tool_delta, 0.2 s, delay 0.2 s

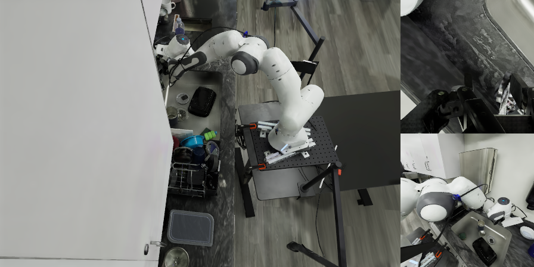R -253 1250 1068, -48 86 16, 54 44 -72, 45. Camera 1489, 0 89 45, 100 0 0

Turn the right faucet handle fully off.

R491475518499500499499
